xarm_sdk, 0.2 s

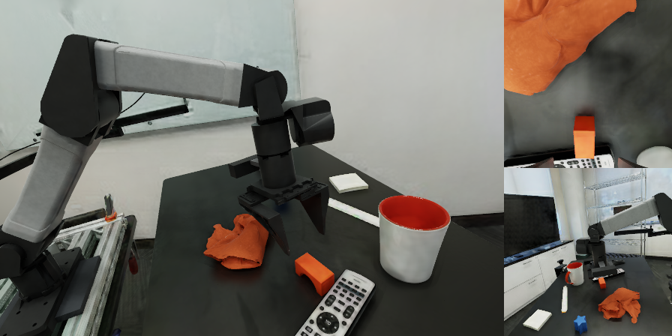R 457 -162 75, 1 -13 -99, 97 22 -1, 74. Camera 310 -451 354, 24 88 -40, 94 -32 -15
arm.set_servo_cartesian([457.0, -161.9, 75.3, -179.2, 7.2, 102.9])
arm.set_gripper_position(845)

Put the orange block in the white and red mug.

arm.set_servo_cartesian([457.4, -161.2, 80.2, -181.1, 7.9, 102.8])
arm.set_gripper_position(628)
